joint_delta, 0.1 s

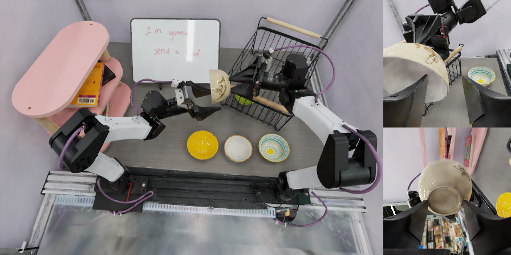R joints 9 79 52 13 -63 71, 302 -87 290, 29 95 -13, 5 -15 -99, 60. L joints -41 82 32 69 36 1, 238 -28 277, 19 -95 26, -95 -25 -19, 53. Camera -187 28 887, 46 2 -89, 6 -100 0

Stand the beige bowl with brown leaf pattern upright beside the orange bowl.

R500500500500500500459 L500500500500500500497
